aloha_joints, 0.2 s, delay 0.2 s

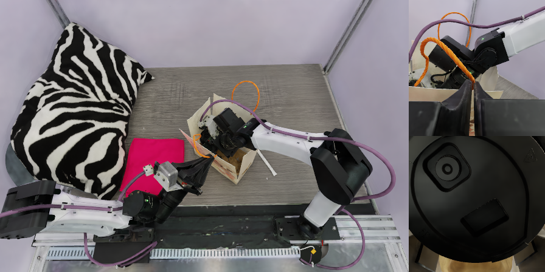R joints 43 99 64 -26 -5 -8, 266 -35 68, 27 39 -88, 80 -60 -2, 80. L joints -84 61 14 76 -38 7, 141 18 295, 69 -62 37, -71 -67 20, 3. Camera -110 15 856, 50 2 -87, -1 -100 -3
[-1.465, 1.070, 0.252, 1.319, -0.671, 0.114, 0.03, 0.759, 1.727, 1.108, -0.459, -0.081, -0.135, 0.92]

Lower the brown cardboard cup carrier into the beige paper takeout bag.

[-1.478, 1.052, 0.246, 1.324, -0.678, 0.125, 0.00, 0.758, 1.749, 1.098, -0.429, -0.056, -0.139, 0.80]
